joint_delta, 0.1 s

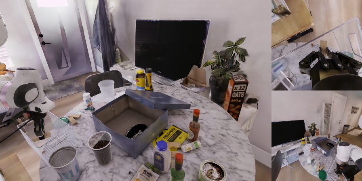R joints 25 21 20 -150 4 168 65, 257 314 65, -15 7 -99, 43 90 0, 25. Camera 160 -420 578, 66 59 -47, 64 -77 -7

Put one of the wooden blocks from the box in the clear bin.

R527551475528493526519475
